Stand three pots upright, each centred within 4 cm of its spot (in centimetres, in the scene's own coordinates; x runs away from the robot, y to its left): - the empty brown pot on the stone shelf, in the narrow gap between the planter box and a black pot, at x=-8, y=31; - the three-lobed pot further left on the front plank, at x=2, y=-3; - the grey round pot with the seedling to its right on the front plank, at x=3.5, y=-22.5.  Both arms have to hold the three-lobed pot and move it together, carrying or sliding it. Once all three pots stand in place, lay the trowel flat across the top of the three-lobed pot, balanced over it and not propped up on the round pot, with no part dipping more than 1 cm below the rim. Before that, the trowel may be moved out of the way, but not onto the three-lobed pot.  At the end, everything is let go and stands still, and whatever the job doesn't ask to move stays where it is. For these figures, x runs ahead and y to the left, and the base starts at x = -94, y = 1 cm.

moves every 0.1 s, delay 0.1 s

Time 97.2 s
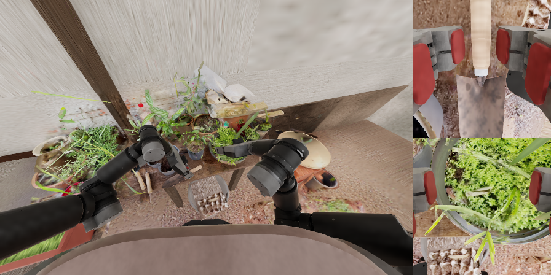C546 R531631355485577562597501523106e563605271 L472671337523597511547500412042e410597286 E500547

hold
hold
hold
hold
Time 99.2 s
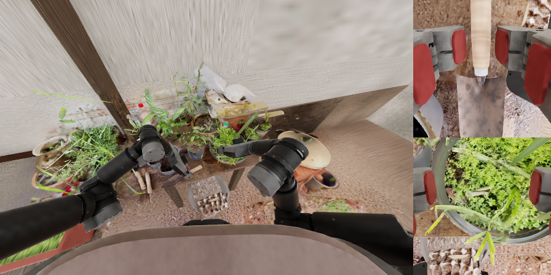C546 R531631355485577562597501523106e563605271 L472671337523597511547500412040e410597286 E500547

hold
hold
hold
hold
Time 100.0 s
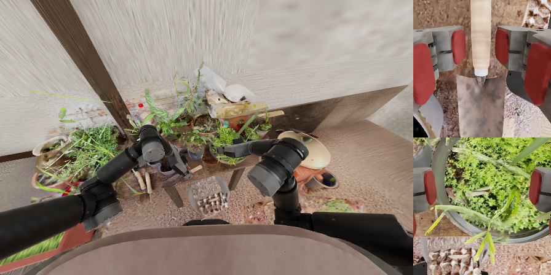C546 R531631355485577562597501523106e563605271 L472671337523597511547500412039e410597286 E500547

hold
hold
L501502500
L501504499
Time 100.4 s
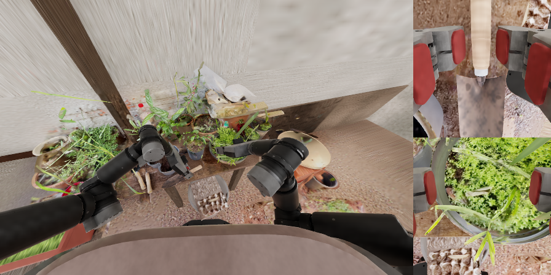C546 R531631355485577562597501523106e563605271 L472672337523597511547500412041e410597286 E500547

L500503499500500500490
L500502500500500500492
L500502500500500500496
L500501500500500500488
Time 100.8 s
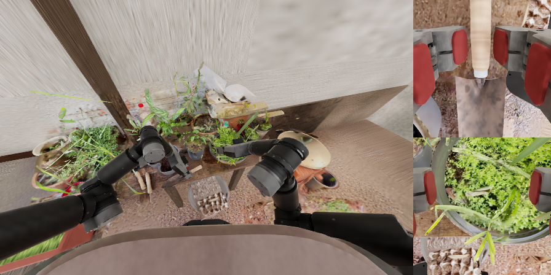C546 R531631355485577562597501523106e563605271 L472672337523597511547499412027e410597286 E500547

L500501500500500500491
L500501500500500500492
hold
hold
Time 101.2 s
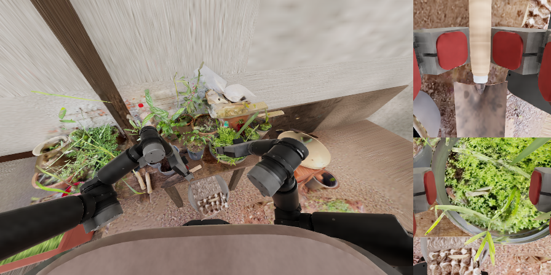C546 R531631355485577562597501523106e563605271 L473673337523597511547499412008e410597286 E500547

hold
hold
hold
hold
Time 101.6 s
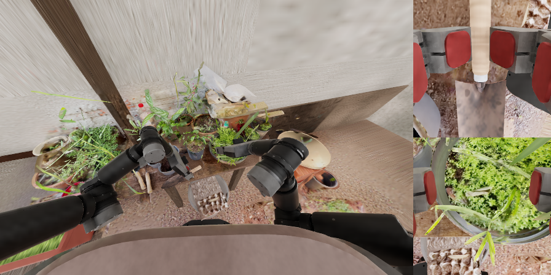C546 R531631355485577562597501523106e563605271 L473673337523597511547499412011e410597286 E500547

L500497500
L500495500
L500494500
L500494500
L500497501
hold
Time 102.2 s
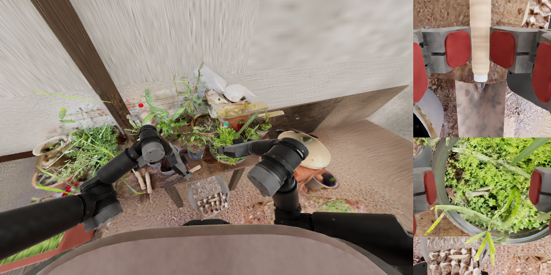C546 R531631355485577562597501523106e563605271 L472671337522597512547500412011e410597286 E500547

hold
hold
L501493500
L502487500
L503476501
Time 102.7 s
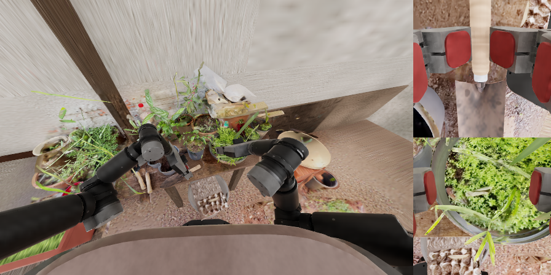C546 R531631355485577562597501523106e563605271 L472669337522597511547500412011e411595287 E500547

L504467501
L501464504
L495465506
L478478512501502500500
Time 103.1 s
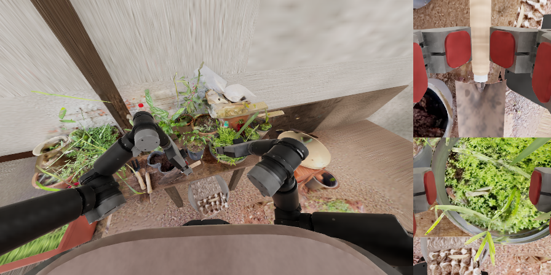C546 R531631355485577562597501523106e563605271 L472656337522597511547500412011e412589290 E500547

L463490518501503500500
L456497520501502501500
L456499521501502501500
L460501524501504500500
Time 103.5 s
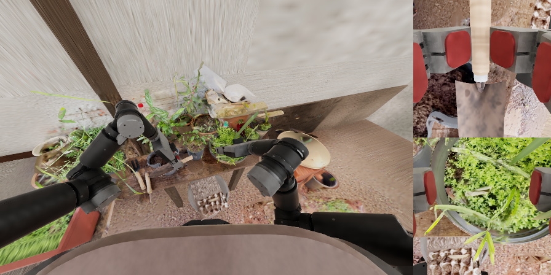C546 R531631355485577562597501523106e563605271 L458652344522597512543501410011e405585293 E500547

L462501526501505500500
L467501528502504501500
L471502529502504501500
L479502521501504500500
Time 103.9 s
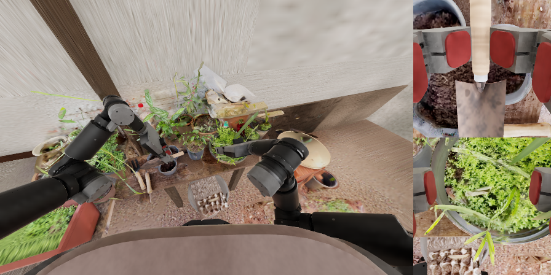C546 R531631355485577562597501523106e563605271 L444653353522597512537503407011e396581295 E500547

L486501513
L494500506
L498500502
hold
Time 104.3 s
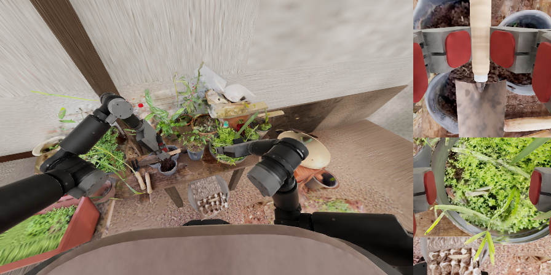C546 R531631355485577562597501523106e563605271 L438653359523597512533503406011e394577296 E500547

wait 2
L500503500500501501500
L500506501
L500507501
L499506500
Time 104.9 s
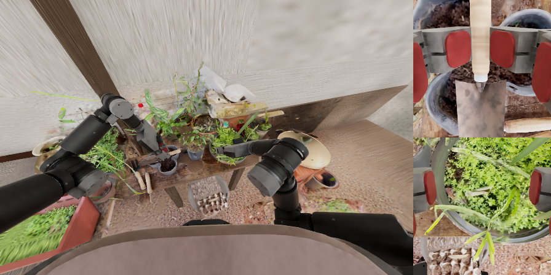C546 R531631355485577562597501523106e563605271 L438654360523597512533504406011e394577296 E500547

L499505500
L500505500
L500503500
hold
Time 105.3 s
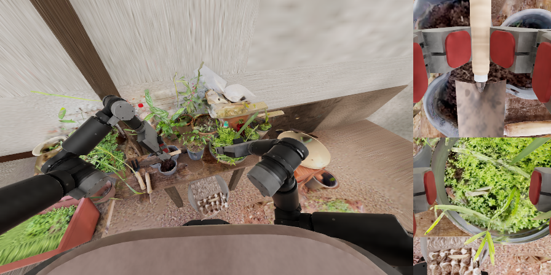C546 R531631355485577562597501523106e563605271 L438656359523597511533503406011e394578296 E500547

hold
hold
L500499500500500500531
L500499500500500500531
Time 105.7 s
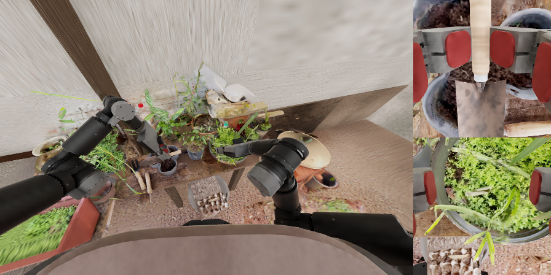C546 R531631355485577562597501523106e563605271 L438656359523597511533503406020e394578296 E500547

L500498500500500500511
hold
L500494500
L499490499
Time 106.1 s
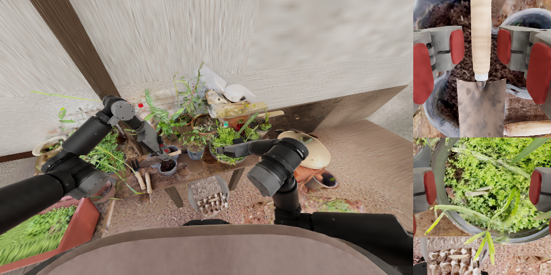C546 R531631355485577562597501523106e563605271 L438656360522597512533504406041e394577296 E500547

L497480498
L496472496
L493466489500500500540
L491464481500500500540
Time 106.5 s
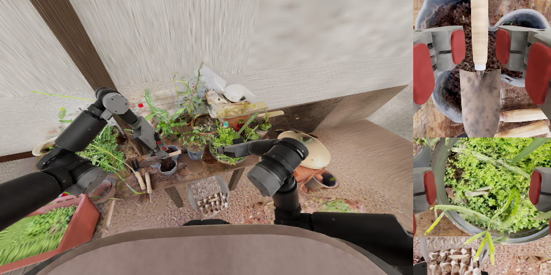C546 R531631355485577562597501523106e563605271 L436647357522597511532504405053e393574297 E500547

L491468479501500499540
L492471480501500499526
L494479486500500500510
L496488492e504500500
